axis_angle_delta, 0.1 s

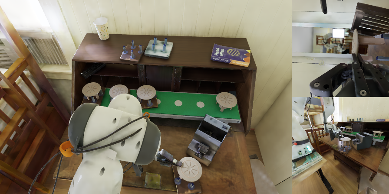R 275 -329 119, -45 -89 5, -3 -5 -100, 5. Camera -18 -202 947, 64 -1 -77, -6 -100 -4

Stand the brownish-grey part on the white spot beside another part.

position: 0.1 -0.1 0.2; rotation: 0.26 -0.23 -0.94 0.2; gripper: 0.0
